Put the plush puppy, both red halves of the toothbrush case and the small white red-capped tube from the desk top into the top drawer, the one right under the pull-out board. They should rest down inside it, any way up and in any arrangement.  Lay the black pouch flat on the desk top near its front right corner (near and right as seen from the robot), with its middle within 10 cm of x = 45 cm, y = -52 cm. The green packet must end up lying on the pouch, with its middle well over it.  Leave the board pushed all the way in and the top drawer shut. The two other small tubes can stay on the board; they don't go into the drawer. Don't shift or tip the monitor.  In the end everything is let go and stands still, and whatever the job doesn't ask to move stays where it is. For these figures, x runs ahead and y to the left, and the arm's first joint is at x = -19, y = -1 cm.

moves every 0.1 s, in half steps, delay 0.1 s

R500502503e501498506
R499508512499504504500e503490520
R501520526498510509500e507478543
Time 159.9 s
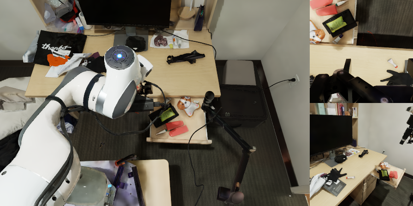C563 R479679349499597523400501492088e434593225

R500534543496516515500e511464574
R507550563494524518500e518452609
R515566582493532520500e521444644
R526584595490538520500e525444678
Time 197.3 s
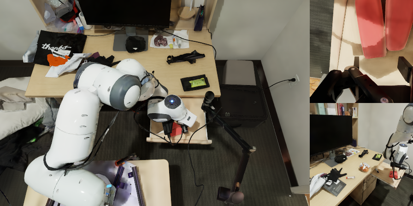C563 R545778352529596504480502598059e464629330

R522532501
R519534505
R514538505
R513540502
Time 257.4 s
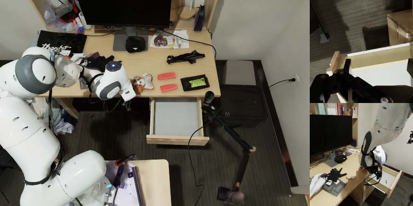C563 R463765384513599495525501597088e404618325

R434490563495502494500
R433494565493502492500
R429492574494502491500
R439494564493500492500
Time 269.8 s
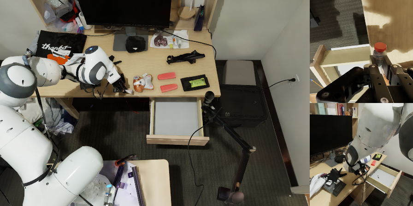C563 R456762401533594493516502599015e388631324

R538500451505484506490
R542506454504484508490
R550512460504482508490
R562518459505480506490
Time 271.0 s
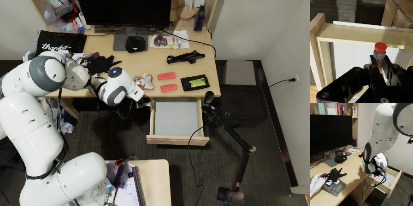C563 R484773383532595500490503599015e410627333

R555538507506486502490
R564540508506486502490
R571546509507486500490
R578556507506484499490
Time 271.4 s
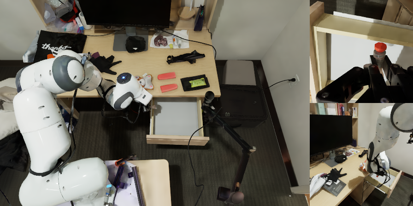C563 R492778382530595503483502599015e421629336

R569552505504486498490
R575556504504486498490
R576560505504484498490
R581566506504482498490
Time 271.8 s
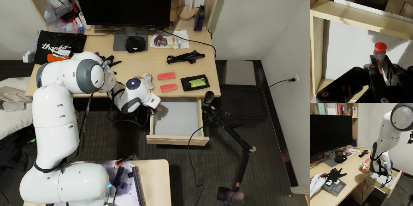C563 R501783380529596506477501597015e435632339

R569558505504484498490
R575560504502484497490
R578562504502484497490
R582566505502482497490
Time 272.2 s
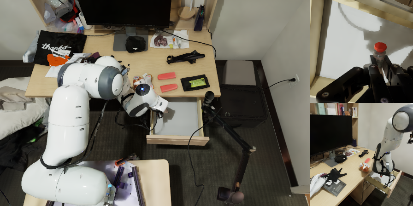C563 R513791379528596508468501595015e450638339

R569558505504486498490
R574560509504484498490
R577562514504482498490
R585566517504480498490
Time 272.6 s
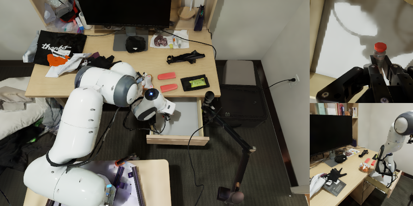C563 R522797378527596510460501592015e462644337

R572558517504484498490
R573560526504490498490
R575560537504494498490
R578562549503494500490
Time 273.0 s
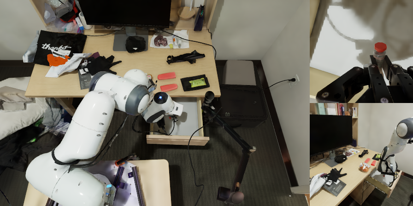C563 R533803379527595513455501589015e470651335

R563556543
R566558542
R564556541
R563556543
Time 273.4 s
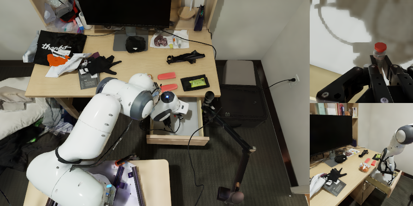C563 R541808385526595514453500588015e473660335

R557552541501496498490
R544546531
R531548521
R522550511
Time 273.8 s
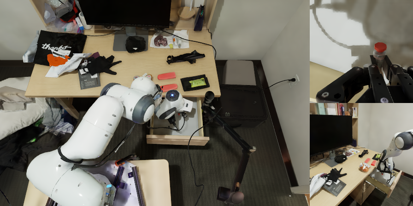C563 R547811390527595515452500588015e474667334

R517548508
R515546507
R514542505
R514540505
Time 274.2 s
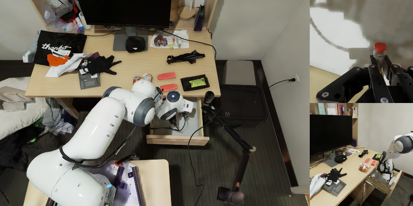C563 R548815391527595515451500587015e474672334

R514538505
R512536504
R510532503
R509526502
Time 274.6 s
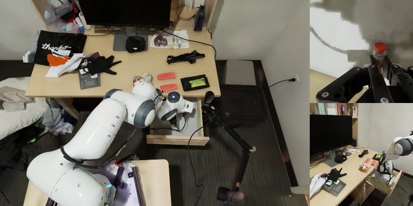C563 R549818391527595515451500587015e474675333

R509522502
R508518499
R508518499
R507518498
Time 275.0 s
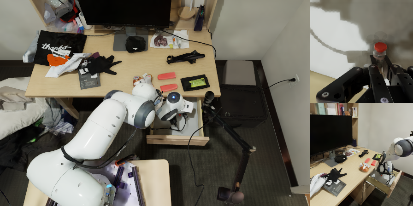C563 R549819392527595516451500587015e474677333

R507516498
R506512499
R502506501
hold
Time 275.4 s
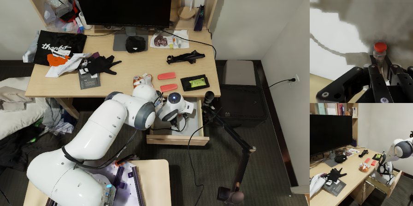C563 R550821391527595515452500588015e474679332

hold
hold
hold
hold
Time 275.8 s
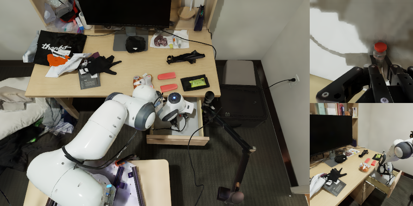C563 R550821392527595515452500588015e474680332

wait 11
R498498499497500500540
R498498499497500500540
R498498499499500502540
R500498500500502500538
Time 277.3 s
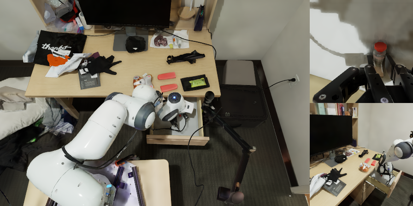C563 R550821392527595515452500588030e474679332

R500500497500502500529
R500500497500502500519
R501500498500500500509
hold
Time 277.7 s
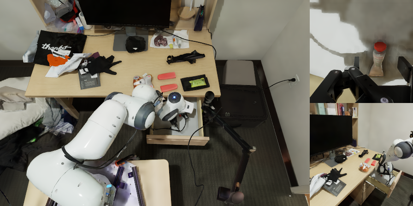C563 R550821391526595514452500588064e474679333

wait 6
R485462486
R473424472500502500500
R456400439500506500500
R438386413502508501500
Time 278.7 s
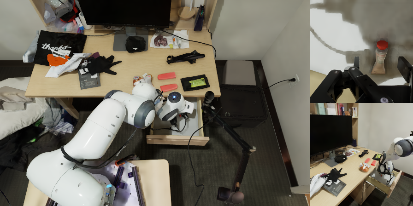C563 R550816389527595513454501589063e474671333

R421374409502510501500
R411362415500512503500
R428390443500508503500
R431378478502508501500
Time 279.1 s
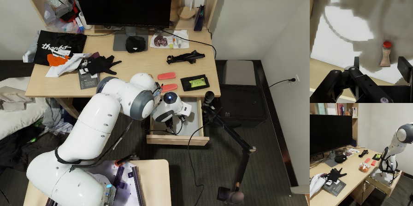C563 R542802378527596511459501591063e472653334

R435370506500510500500
R437356530501512498500
R435348546500514500500
R432354566502516501500
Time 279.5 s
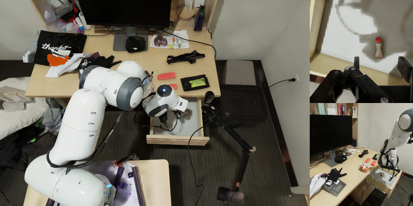C563 R534784379528596510463501593063e462636334

R433362578500516503500
R445398582502514501500
R459428584500512500500
R471456581500510500500
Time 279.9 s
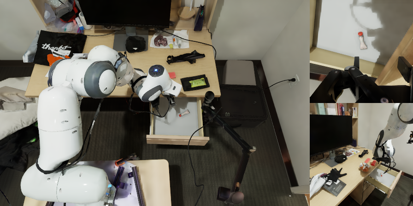C563 R523763392527596508470500596063e443625334

R488476569500506497500
R497486570
R503494568500502497500
R506500568
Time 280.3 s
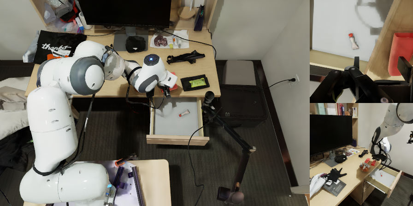C563 R519758400526596508474499597063e437624334

R507504563
R508506559499500494500
R508508552498500493500
R508508549498500493500
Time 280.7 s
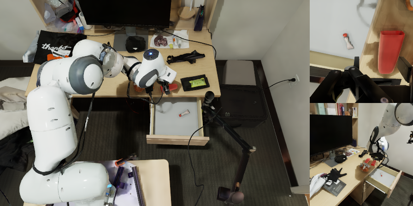C563 R518757405525596507475499597063e436625335

R508508546499498494500
R508508546
R509506544
R510506540
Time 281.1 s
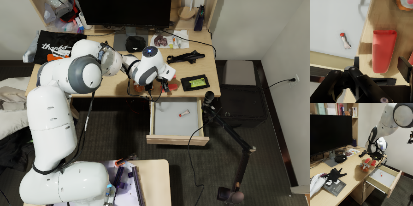C563 R517757408526596507476499597063e435627336

R511508536
R510510530
R509510527
R511510526
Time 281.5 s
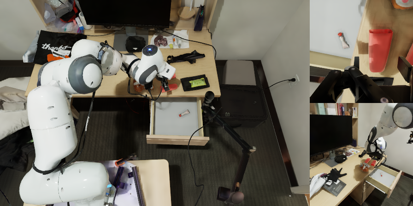C563 R517756409526596507476499597063e435627337

R511510526
R509508522
R507506518
R503504510
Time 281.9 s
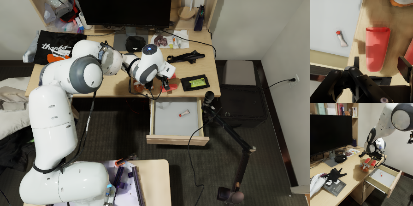C563 R518758412527596507475500597063e435629338

R502500504
hold
R500496497
R498496496
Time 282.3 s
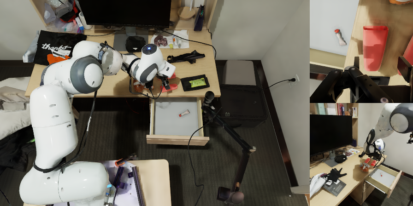C563 R519758413528596507474500597063e434631338

R497498498
R497498498
R497498498
R497498498
R497498498
R497498498
R497498498
R497498498
R497498498
R497498498
R497498498
R497498498
R497498498
R497500498
hold
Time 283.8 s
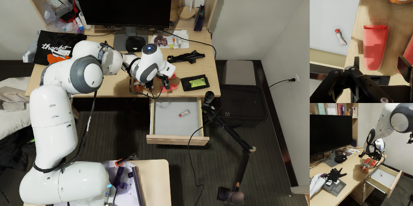C563 R519758412528596507475500597063e434631338

hold
hold
hold
hold
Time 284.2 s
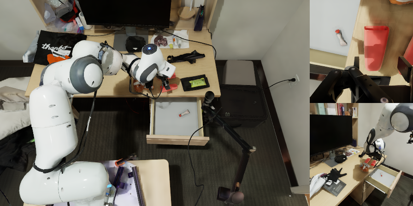C563 R518758412528596507475500597063e434630338

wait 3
R509518502
R513534502
R518546503500502500500
R521542506
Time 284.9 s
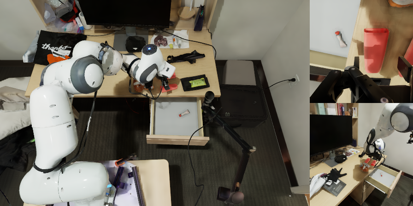C563 R518759412527596507475500597063e435631338

R524542511
R525540519
R526540522
R526538522504500495500
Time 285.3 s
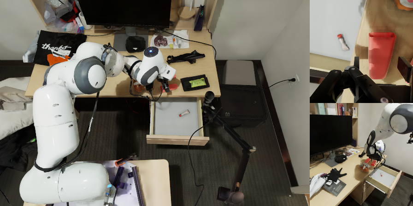C563 R518763410526596505476501597063e436633339

R526538522504500495500
R526536522504500495500
R526536522504500495500
R526534522505500494500
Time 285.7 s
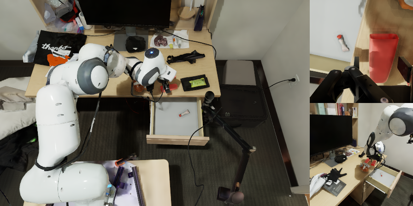C563 R519766410526597505475502597063e437635340

R523528523506500495500
R521524521506500495500
R519520522505500496500
R520518520505500496500
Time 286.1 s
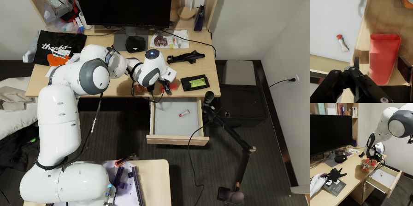C563 R520768411526596504475502597063e438637341

R520516520505500496500
R517516518504500495500
R512514511
R507508508
